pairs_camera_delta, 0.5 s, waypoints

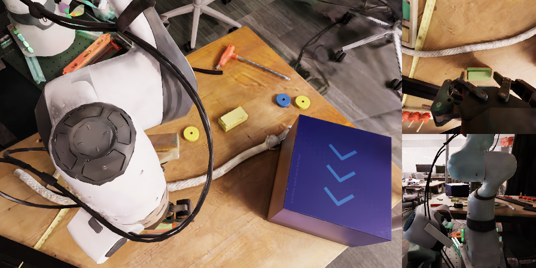R -87 166 530, 0 46 89, 100 -4 2, 79. Camera 588, 0 -46 -89

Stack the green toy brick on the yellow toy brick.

position x=+0 y=-2 z=-2 rotation rx=+0.5 ry=-0.2 rz=+0.4 grip=-56
